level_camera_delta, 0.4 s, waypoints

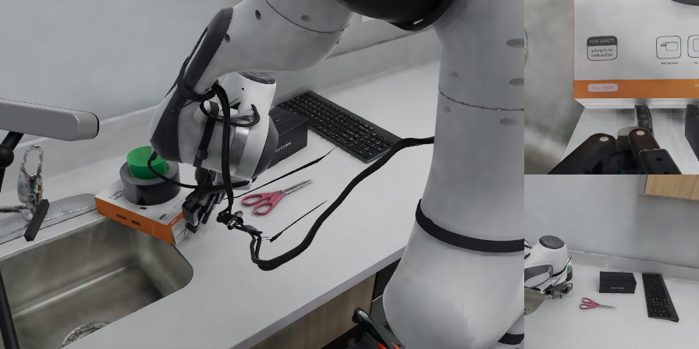R -123 620 765, -34 93 11, 49 8 87, 25. Camera 645, 0 56 83, 100 0 0

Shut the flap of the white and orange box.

R492502505501500499499
